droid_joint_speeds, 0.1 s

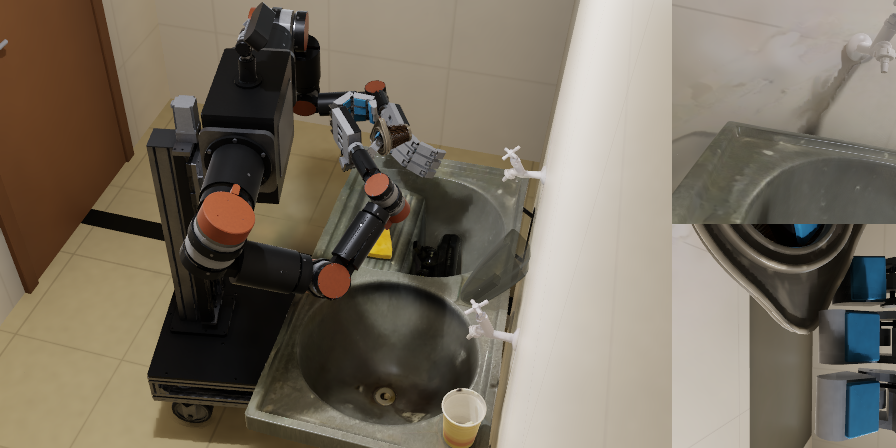R joints 155 -103 41 66 -60 61 -154, 406 39 375, 85 53 -1, 43 -70 -58, 6, tips -99 -70 133, -89 -96 125, -56 -98 107, -29 -109 98. L joints -88 -71 -92 100 -107 -71 -31, 538 262 110, 90 18 -40, 38 -77 51, 129, tips -103 40 146, -149 193 134, -118 207 134, -87 221 133. Torso joints 511. Base. Head 0 43. Camera 466 -1776 1720, -7 72 -69, 100 10 0

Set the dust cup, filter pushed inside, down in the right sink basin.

[0.00, 0.00, 0.00, 0.00, 0.00, 0.00, 0.00, 0.97, 0.000, 0.000, 0.000, 0.000, 0.000, 0.000, 0.000, 0.000, 0.000, 0.000, 0.000, 0.000, 0.00, 0.00, 0.00, 0.00, 0.00, 0.00, 0.00, 0.08, 0.000, 0.000, 0.000, 0.000, 0.000, 0.000, 0.000, 0.000, 0.000, 0.000, 0.000, 0.000, 0.000, 0.021, -0.046, -0.07, 0.00, 0.00]
